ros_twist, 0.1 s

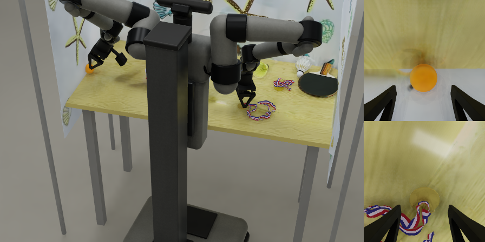R 280 -154 28, 1 0 -100, 87 49 1, 55. L 288 487 54, -4 49 -87, -100 -10 -1, 63. Base. Camera -1503 -577 1332, 74 28 -61, 35 -94 0

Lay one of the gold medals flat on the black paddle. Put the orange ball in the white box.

right_twist: {linear: {x: 0.000, y: 0.004, z: 0.000}, angular: {x: 0.00, y: 0.00, z: 0.00}}
right_gripper: {position: 0.056}
left_twist: {linear: {x: 0.000, y: 0.000, z: 0.000}, angular: {x: 0.01, y: 0.02, z: -0.01}}
left_gripper: {position: 0.063}
cmd_vel: {linear: {x: 0.000, y: 0.000}, angular: {z: 0.00}}
